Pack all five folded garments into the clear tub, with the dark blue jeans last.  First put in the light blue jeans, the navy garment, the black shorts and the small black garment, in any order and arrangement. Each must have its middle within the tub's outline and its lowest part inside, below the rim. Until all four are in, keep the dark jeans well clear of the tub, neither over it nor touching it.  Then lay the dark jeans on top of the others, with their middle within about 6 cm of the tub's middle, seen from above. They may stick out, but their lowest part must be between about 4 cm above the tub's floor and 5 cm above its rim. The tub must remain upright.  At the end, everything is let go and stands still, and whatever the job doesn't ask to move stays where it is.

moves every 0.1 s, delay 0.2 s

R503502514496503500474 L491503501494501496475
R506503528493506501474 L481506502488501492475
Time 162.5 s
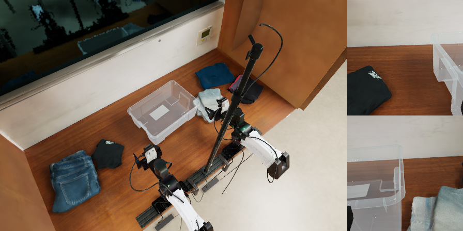C556 R558768449437510577578507562095 L461766376439511579579502561095

R511509549485510501488 L469507505479504486488
R513507560482511503500 L464500509475508483500
R513500571480513505500 L458499513472511481500
R511490577483513507500 L455500514470513481500
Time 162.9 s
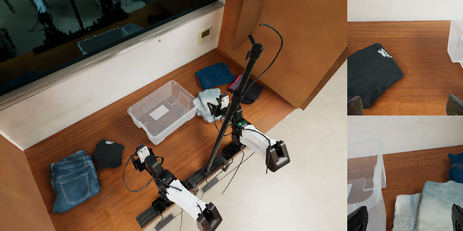C556 R563775463449524582586513550069 L449773374440541569576502565071

R511486581485515507500 L450500513470513482500
R513485584485516507500 L445499512469512484500
R516486586485518507500 L442500510469511484500
R519488587485520506500 L437501508468509485500
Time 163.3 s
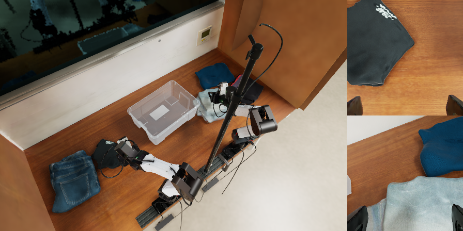C556 R567779488461546580592526530069 L436779377469582548583498556071

R520489588486521506500 L437503505469508487500
R521489589486521505500 L439506503470507488500
R523490590486522504500 L450505502476506492500
R524490591487522504500 L458504502482505495500
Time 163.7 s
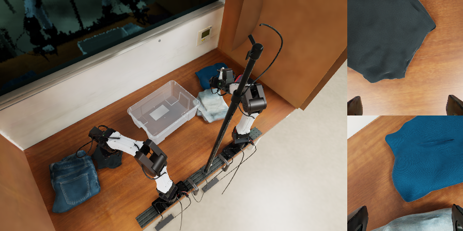C556 R572782517476567570594533501069 L417782379498599513587496549071

R523490588488522503500 L475501500489503499500
R523491583489521503500 L483500501495502502500
R519490569493518502500 L493499499498501502500
R516489556497515502500 L495499500
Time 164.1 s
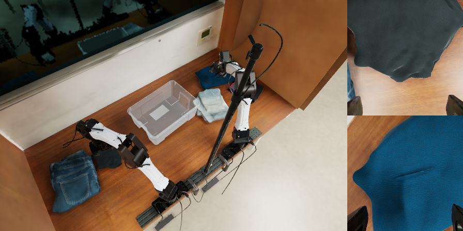C556 R578784542488582556592531475069 L409783379502600501588498547071

R512489535501511501500 L496501500
R509489522505507501500 L497501501
R508490511504505500500 L498501501
R507491509503504500500 L499502501
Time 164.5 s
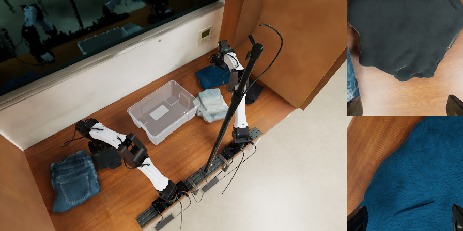C556 R580784551491584554589531467069 L408783379501600501588499547071

R507491509504503500500 L499501500
R507493509503503500500
R506496507502502499500
R504497505
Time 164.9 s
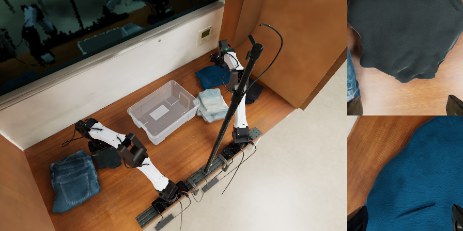C556 R580782552492583555589531466069 L408783379501600500588499547071

R502500502
hold
hold
hold
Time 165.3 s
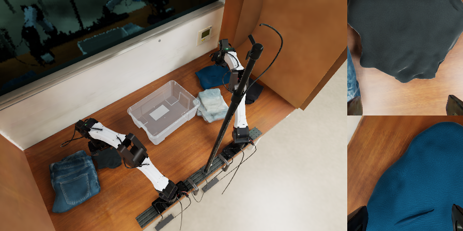C556 R581782554494582557588531465069 L408783379501600500588499547071

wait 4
R501512502500503495500
R503524504499505489500
R504542507498508481500
R504555507497510475500
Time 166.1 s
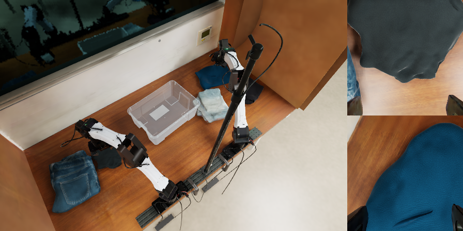C556 R583783555498582557588528463069 L408783379501600500588499547071

R500547506498508477500
R499533505500507480500
R502515506503505487500
R503507507505504492500
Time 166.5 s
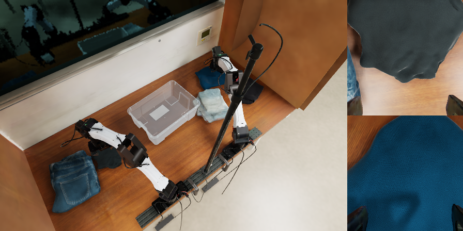C556 R585803555521584550589505455069 L408783379501600500588499547071

R500508504504502496500
R497516500
R495519494
R495518493497500498500
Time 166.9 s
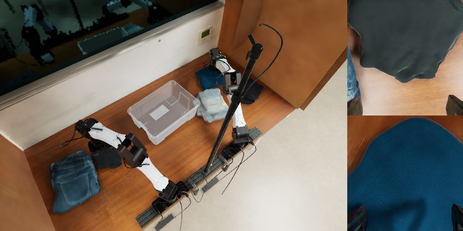C556 R586803559527579555588503453069 L408783379501600500588499547071

R495514493497500499500
R494512494
R494511494
R494511494
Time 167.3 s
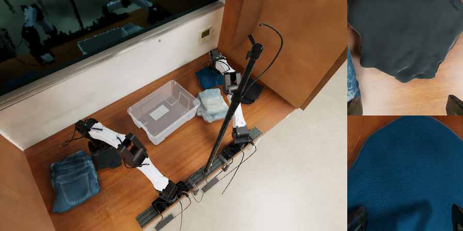C556 R587805558528579554588502452069 L408783379501600500588499547071

R494511495
R494506497
R496505498
R497505498
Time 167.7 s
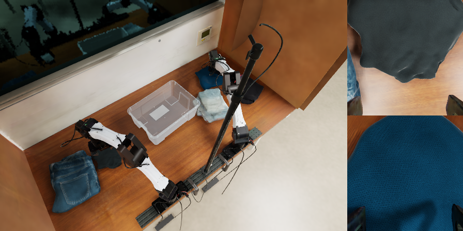C556 R586807557528580553588501452069 L408783379501600500588499547071

R499504498
R499503498
R499503499
R499503499
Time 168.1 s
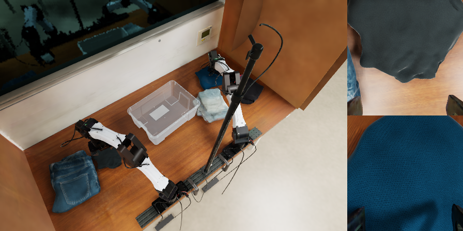C556 R586807557528580553588501452069 L408783379501600500588499547071

R499502499
R499502499
R499502499
R499502499
R499502499
R499502499
R499502499
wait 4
R499502499500500500460 L499512500
R499504499500500500460 L498524501
R501506498499500500460 L499542500
R504507499499500500469 L502554498498501497500
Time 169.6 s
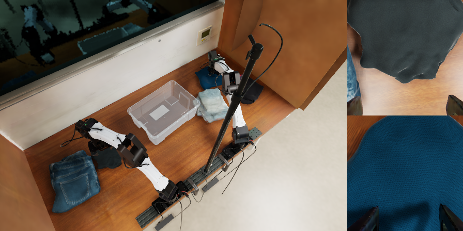C556 R585807557529579554588501452030 L407784380499600502588500547071

R505507498499500500482 L504551496498501497500
R506507498498501500490 L506542495498501497500
R506506498498501500490 L505530496
R506505498499501500490 L504524497
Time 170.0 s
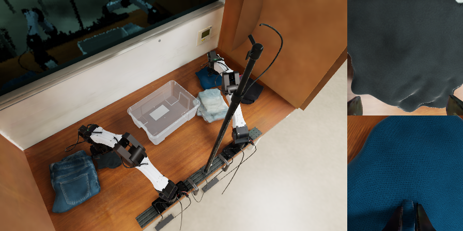C556 R584807558528579555588501453010 L406799380500600501589499546071

R505489499 L505524497
R505475498500500500490 L505525496
R505454500503500501490 L506519496
R504436502506501501490 L506513496
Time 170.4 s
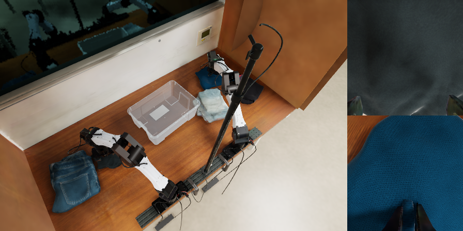C556 R584807557529580553588500453010 L406805381500600501589500546071

R502412504512501502490 L505508496
R499389508520501503490 L505508496
R496367509527501504490 L505508496
R495353506530501504490 L505506496
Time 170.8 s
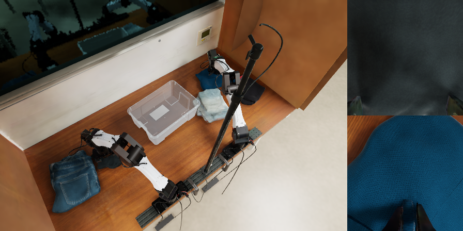C556 R584798554528581551589499453009 L406807381500600501589499546071

R493349502532501504490 L505505497
R493352499533502503490 L505504497
R487362486529502503490 L505504497
R481369475525502503490 L505504497
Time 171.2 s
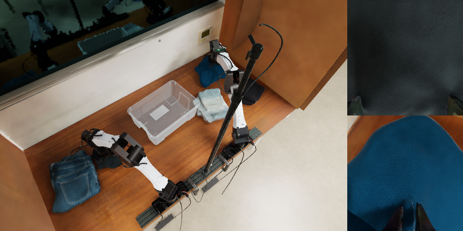C556 R580770554523571566589511457009 L406808381500600501589500546071

R473380463521501504490 L505504497
R467384458520500505490 L505503497
R474391462520501506490 L505504497
R483398469521503506490 L504504497
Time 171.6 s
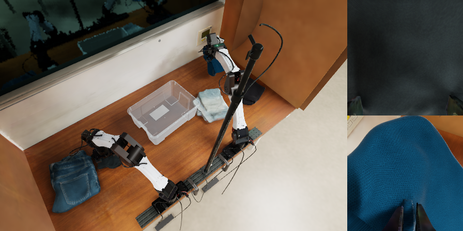C556 R565751544518568571592514463009 L406808381500600501589500546071

R500412481520505506490 L505504497
R512425489518507505491 L505504497
R517432493517507504491 L505504497
R518434494517507504491 L505504497
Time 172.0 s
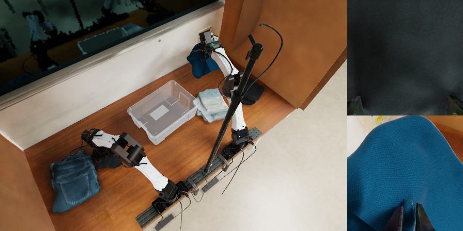C556 R559744539515566574592517466009 L406808381500600501589500546071

R517434494517506504491 L505504497
R516435494516506504491 L504503497
R514439494515505504491 L505504497
R511451494512503504491 L505504497
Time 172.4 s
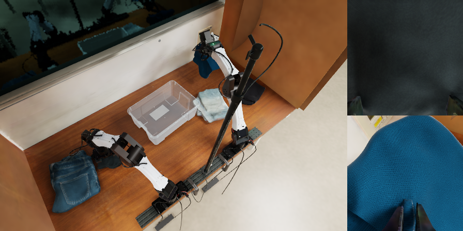C556 R560739539517563576592518464009 L406808381500600501589500546071

R507471495507502502491 L505504497
R503491499 L505504497
R501506503 L505504497
R499512503 L505504497
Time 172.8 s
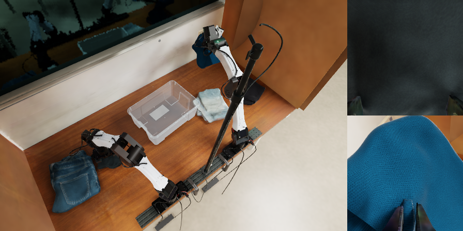C556 R563724537517553583590526464009 L406808381500600501589500546071

R499512503 L505503497
R499512503 L505504497
R499511503 L505504497
R499511503 L505504497
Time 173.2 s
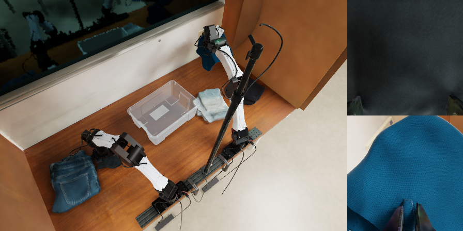C556 R563724537517553583590526464009 L406808381500600501589500546071

R499511503 L504504497
R499510502 L505503497
R500507501 L505504497
R500505500 L505504497
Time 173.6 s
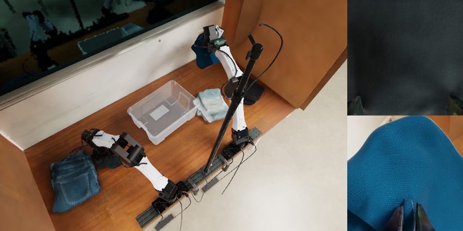C556 R562725537518554582590526464009 L406808381500600501589500546071

R499504500 L505504497
R498504500 L505504497
R498503500 L505504497
R498503500 L504503497
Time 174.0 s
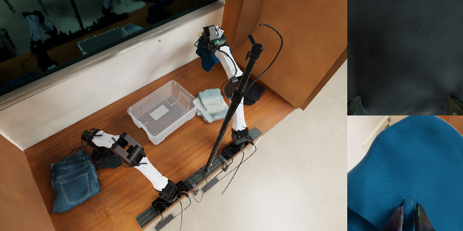C556 R563726538518554582590525464009 L406808381500600501589500546071

L504504497
L504504497
L504503497
L504503497
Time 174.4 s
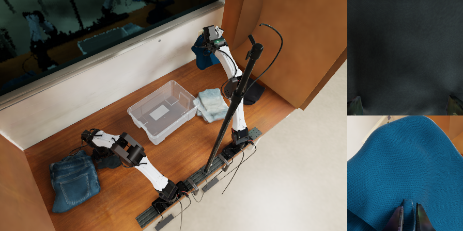C556 R562727538518555582590525464009 L406808381500600501589500546071

L504503497
L504504497
L504504497
L504503497
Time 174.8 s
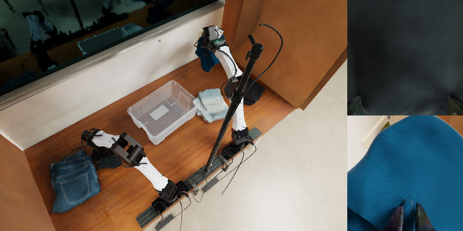C556 R562727538518555582590525464009 L406808381500600501589500546071

L505504497
L504503497
L505504497
L504504497
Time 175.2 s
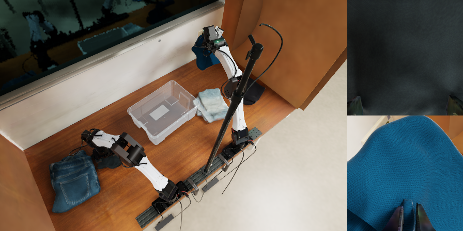C556 R562727538518555582590525464009 L406808381500600501589500546071

R490498489500499501491 L504504497499500498460
R480499479499498502491 L505504497499499498460
R464494461500497504491 L504505495498499498460
R451478445503496506491 L504507495497499498468
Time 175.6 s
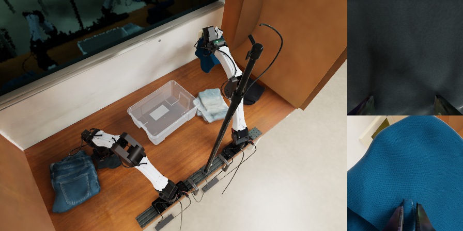C556 R559734536518560578591521464009 L406807381499600502589500546026

R446467435505497509491 L504506497498499498480
R448466432505498509491 L502505497498499498492
R451473434504500509491 L501504498499499499492
R452481437503501509491 L500503499499500499492
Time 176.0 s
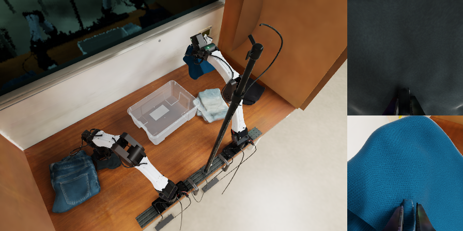C556 R540732518508562578593524471009 L407807380500600501589499546009

R452484439502501509491 L500488499
R452481440503502510491 L500473499
R449476443505501515491 L499454500
R445481445506500519491 L491436507503500505492
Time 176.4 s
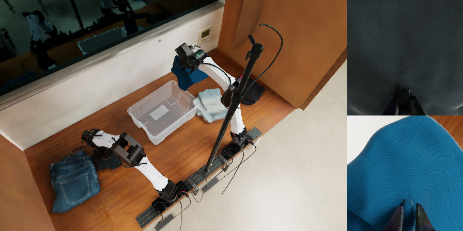C556 R522731496502565576593526476009 L409807378505600498589497546009

R445490445505499519491 L487418513508500512492
R445492445504499519491 L488407516512500518492
R446494444504499518491 L493392517515499522492
R445496445503498518491 L496377519518499526492
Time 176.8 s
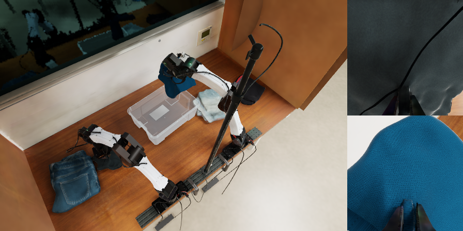C556 R501727475484561578588544483009 L410794377508600495589495546009

R443494445504498520491 L506374527520498526492
R444491446504498521491 L517380532521496524492
R455505455502499513491 L529395539523492519492
R465522464499500504491 L538407542524488515492
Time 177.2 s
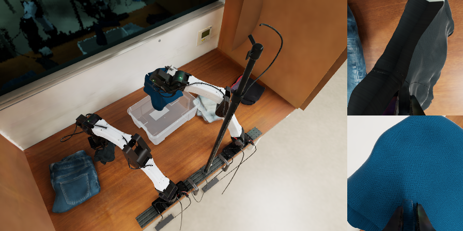C556 R480730455468556576581558491009 L411765383488599506588507547009

R481543482497502494491 L537423537523487511492
R492555494496503487491 L533433530521488509492
R500560500495503484491 L522446516517491508492
R501564501494502482491 L514455506514494507492
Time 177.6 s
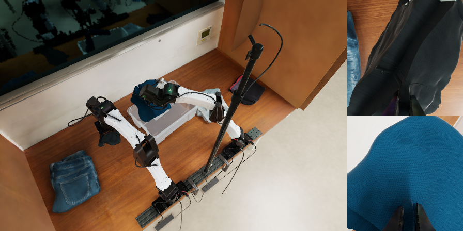C556 R472746445472562573585552489009 L421749396479596518582507557009

R505566505493502480491 L509459501512496507492
R508566508492501478491 L508460500511498507492
R518550521492501480491 L508461500510499507492
R526533533493502482491 L508461501510500508492
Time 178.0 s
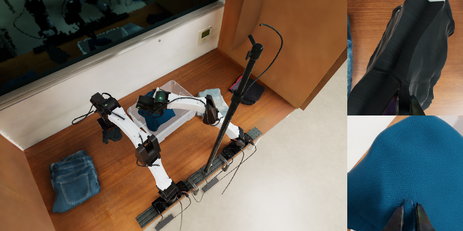C556 R474767444488572568595529486009 L422748396478596519579506561009

R532533536492500478491 L508464500509501507492
R533542533491498475491 L507473500507501505492
R522551523492497481491 L504486501504501502492
R515553514495496489491 L502499502
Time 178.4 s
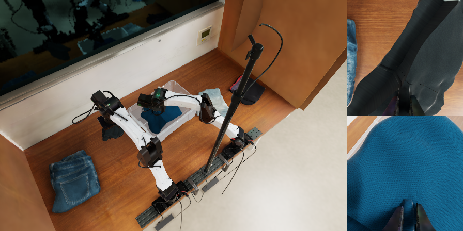C556 R484778457506578563598508480009 L424737396471592527578507562009

R511553509497497493491 L500505502
R512546505498497495491 L500505502
R508530508 L500505502
R508524508 L499505501
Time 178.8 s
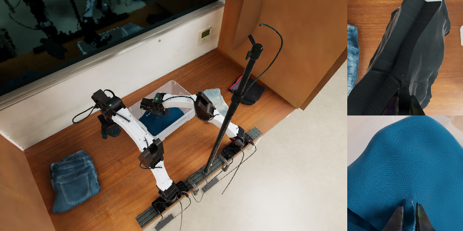C556 R486797459510580560598501482009 L424737396471592528579506562009

R507508507 L498504501
R506499506 L498505500
R506496505 L498504501
R506496505 L498504501
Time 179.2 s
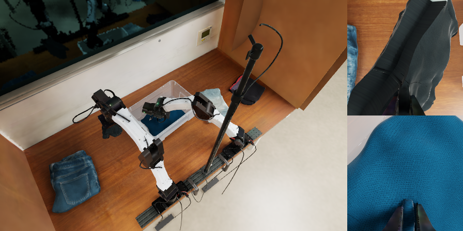C556 R487804460509579560599501483009 L424737396472592528579506561009

R506496505 L498503500
R506496505
R505496504
R502497502
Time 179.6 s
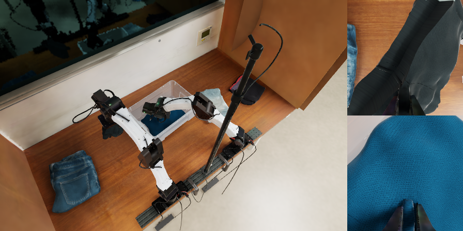C556 R488804461510579560599500484009 L424738397472592528579505561009

R500497500
R499497499
R499497499
R499497499
